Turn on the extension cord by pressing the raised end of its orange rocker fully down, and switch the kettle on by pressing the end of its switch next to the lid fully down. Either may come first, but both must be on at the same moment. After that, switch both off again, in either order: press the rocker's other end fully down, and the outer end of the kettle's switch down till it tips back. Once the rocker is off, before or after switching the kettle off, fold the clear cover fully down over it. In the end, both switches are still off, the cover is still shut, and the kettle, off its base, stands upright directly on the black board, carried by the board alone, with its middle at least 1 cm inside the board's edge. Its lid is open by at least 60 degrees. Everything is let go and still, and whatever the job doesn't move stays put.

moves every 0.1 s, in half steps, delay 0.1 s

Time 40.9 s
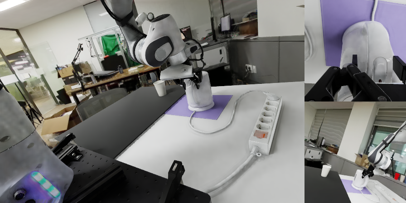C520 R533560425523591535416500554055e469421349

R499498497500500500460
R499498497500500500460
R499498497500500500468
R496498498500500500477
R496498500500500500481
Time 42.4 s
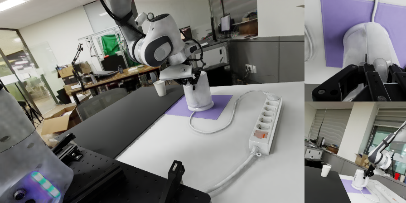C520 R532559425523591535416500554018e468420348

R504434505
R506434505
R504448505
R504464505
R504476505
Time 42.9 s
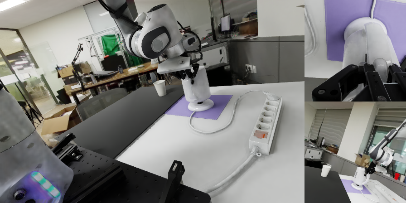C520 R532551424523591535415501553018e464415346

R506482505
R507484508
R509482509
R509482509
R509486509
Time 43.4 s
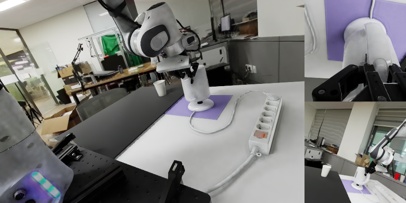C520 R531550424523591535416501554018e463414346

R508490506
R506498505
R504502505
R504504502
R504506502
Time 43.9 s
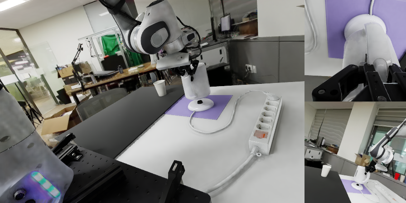C520 R532548425523591535416500554018e463413345

R502506501
R502506501
R502506501
R502506501
R504504502
R504502502
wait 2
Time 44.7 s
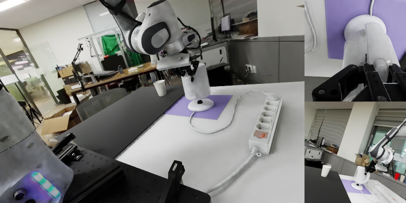C520 R532549425523591535416500554018e463414346

hold
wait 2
R480500512500508500490
R460500522500518500490
R436500537500530500490
R418498546499538497490
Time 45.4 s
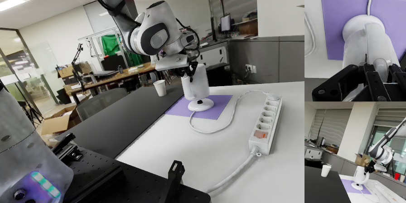C520 R530550427523591534419499558018e461414348

R420492542500536496490
R418486537500538496490
R424482531501540494490
R439480518501538494490
R436484519500538496490
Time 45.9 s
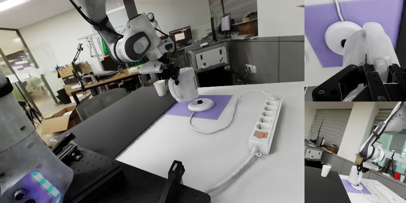C520 R514551438530592527433499575018e442415364

R433490522499540497490
R443494518499538497490
R440494525500540496490
R440494530500542496490
R451492529500538496490
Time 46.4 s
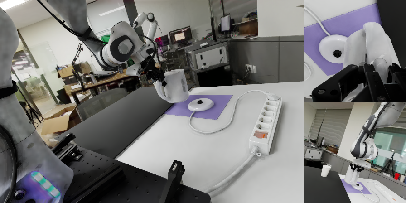C520 R499550444535592519452500588018e420417372

R451490538501538494490
R451488542501540494490
R462486539501538494490
R458486543501538494490
R454486546501540494490
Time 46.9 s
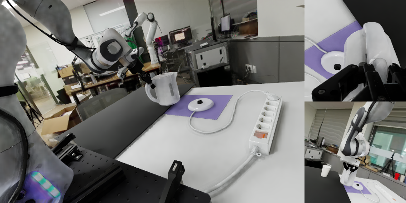C520 R485551450538592510473500596018e401423376

R460484543499538493490
R456484547500538491490
R450482549500540491490
R458482543500538491490
R454482546500538491490
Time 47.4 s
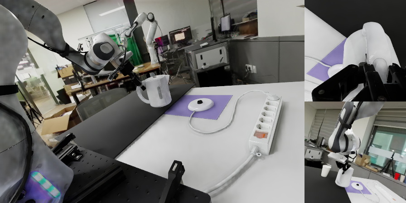C520 R471552458539592501496501600018e389430377

R453480548500540491490
R459480544499538493490
R463492542499534493490
R472502537500530491490
R483506529500526491490
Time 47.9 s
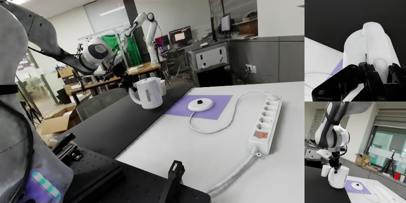C520 R459553466538592492518501598018e383437378

R494516520499518493490
R505518512499510493490
R512518506498506495490
R516512504499506497490
R517506506
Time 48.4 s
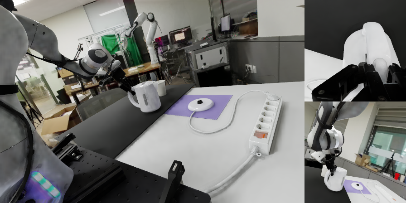C520 R455559468540591489525501597018e381444381

R516502508
R514500507
R512502506
R512504506
R512504506
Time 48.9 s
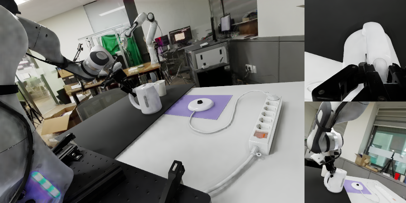C520 R456561468539591488526501596018e382446382

R512504506
R513504505
R513504505
R513504505
R512504504
R511502501
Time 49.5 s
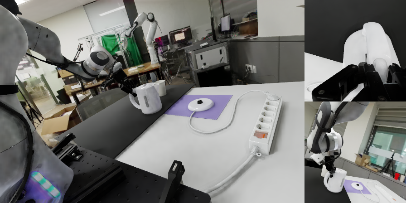C520 R456562469539591488527501596018e382446382

R507502499
R504502497
hold
hold
hold
R499502497499500497537
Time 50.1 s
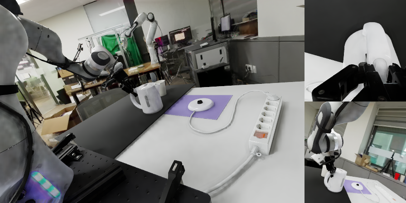C520 R457562469540591488527501596018e383447383

R499502497499500497537
R499500497499500497537
R498498499501500498528
R497492501500500500519
R496490503502500501510
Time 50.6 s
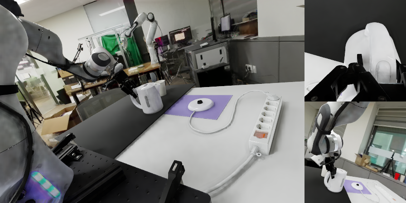C520 R458563468540591487528501596049e383448383

R496490503
R497492501
R496492498
R496494498
R496494498
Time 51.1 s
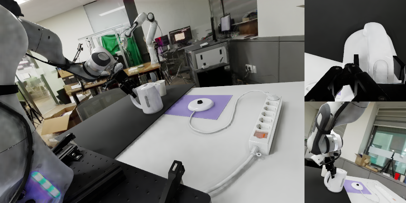C520 R458563469540591488528500596055e383448383

R497496496
R498498495
R498500495
R488478496
R479456498
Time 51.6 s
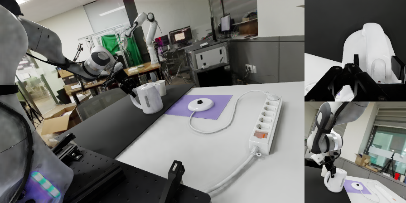C520 R457562470540591489527500596055e383447382

R468422501497494501500
R460400500495490504500
R478410491490472511500
R501432480486452518500
R529462470482436522500
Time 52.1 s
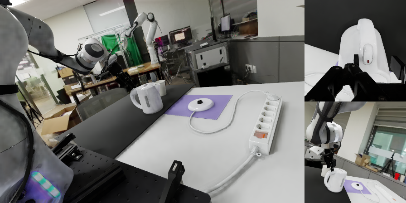C520 R453548473541591492519500598055e382439379

R547480470483426525500
R552492473485420526500
R552496477486418527500
R548492480486416527500
R547490483486416527500
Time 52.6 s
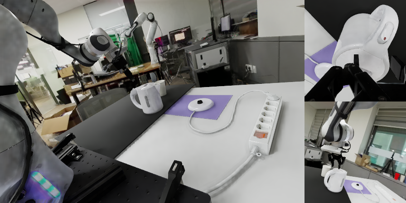C520 R463544468532595498473511596055e393427376

R547488483486416527500
R548488484486416527500
R551490483487414525500
R552492482487414525500
R550494481485420524500
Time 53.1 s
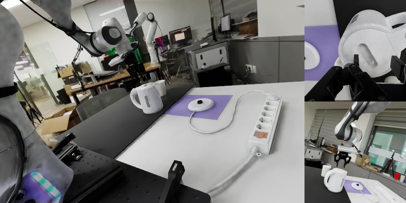C520 R473542465517599502427511567055e411419374

R548496482484424523500
R538498488486440518500
R528502494488452514500
R514508498493470510500
R504510500494482508500
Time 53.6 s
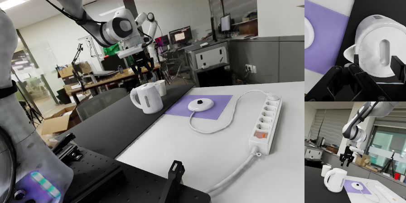C520 R481540462506600501406505533055e423417372

R501512498493490505500
R502512496494494504500
R504512497494496504500
R506514496494498504500
R508512497
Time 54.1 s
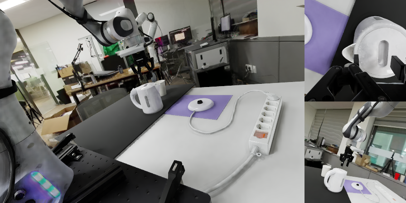C520 R480540462504600500404504528055e424417372

R509512500
R507512504
R503510504
R500506504
hold
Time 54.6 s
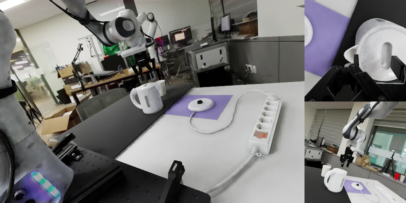C520 R482541461503600498404504527055e425418373

hold
R498496499
R498496499
R497496496
R497496496
R497496496
R497496496
R497496496
R498504499502500501500
R500512500502498501500
R499520502
R501528503502496501500
R503536504502494501500
R504540506502494501500
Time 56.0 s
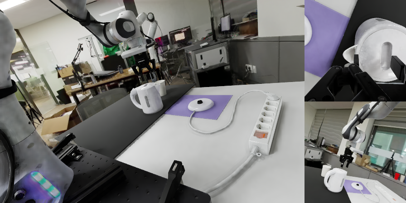C520 R481543462503600497404504527055e425419374

R506534510503494499500
R507530513504494497500
R509528518505494498500
R510528521505494498500
R510530521505494498500
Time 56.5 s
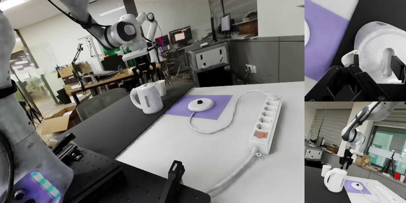C520 R481546460502600496403503524055e426421375

R511532522505494498500
R511530522505496498500
R511526522505496498500
R510520521507496499500
R510516521507496499500
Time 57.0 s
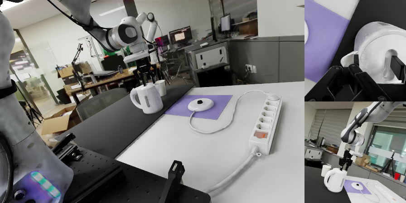C520 R481549461502600495403503523055e427422377

R509514518507498499500
R509514518505498498500
R506512514
R503510511
R502506505
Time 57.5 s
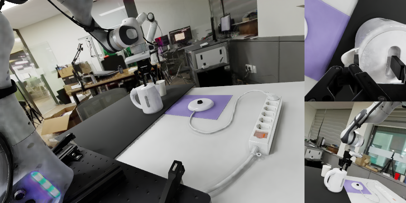C520 R482551463503600498403503522055e427424377

hold
hold
hold
hold
R498500499500500500460
R498500499500500500460
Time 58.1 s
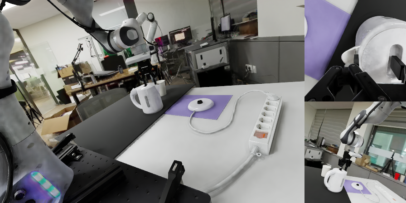C520 R483551463503600498402504522053e427424378

R496500498500500500460
R492504494500500500460
R494504495500500500460
R494504495500500500460
R494504495500500500460
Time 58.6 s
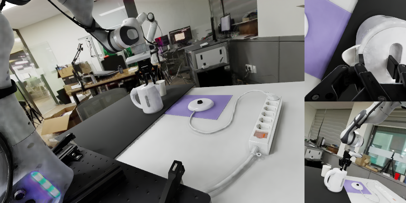C520 R483550464503600499403504522041e427424378

R494504495
R494504495
R494504495
R494504495
R492498494498500490490
R492490494494500481490
R492484494492500471490
R495476493491502461490
R498474490490502459490
R501474489491504457490
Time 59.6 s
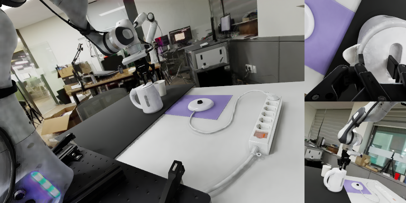C520 R481548465515599496403515520041e422424378

R502474487491504457490
R506474488491504457490
R509474487491504457490
R511474488491504457490
R510474489490504454490
